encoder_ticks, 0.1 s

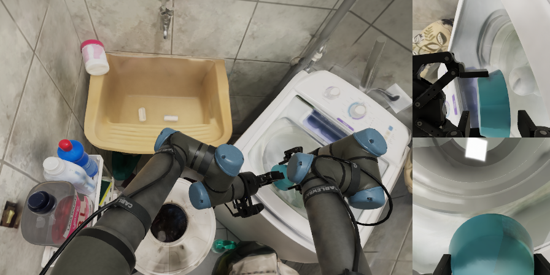R joints -87 -115 -89 -71 108 62, 616 -238 950, -10 27 -96, -86 -50 -5, 85. L joints -99 -118 -94 -176 -46 -65, 591 -198 964, 49 -80 -36, -13 34 -93, 55. Camera 285 91 1721, 45 -3 -89, 24 -96 15
1061,745,1037,1235,3274,2754,85,921,700,973,46,1530,1309,55

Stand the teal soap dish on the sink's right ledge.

1052,735,1053,1212,3295,2736,68,918,696,980,47,1527,1305,54
